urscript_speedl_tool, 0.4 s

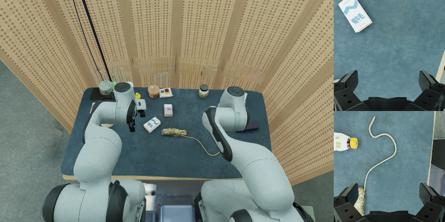R 280 916 478, 0 100 -1, 1 -1 -100, 85. L -190 942 529, -1 100 2, 17 2 -98, 85. Camera 1229, 0 84 55, 100 0 0

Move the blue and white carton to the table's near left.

speedl(in_tool([0.000, 0.000, 0.000, 0.00, 0.00, 0.00]), a=5) # right
rq_move(0) # right
speedl(in_tool([0.143, -0.142, 0.143, -0.02, 0.00, -0.54]), a=5) # left
rq_move(0) # left
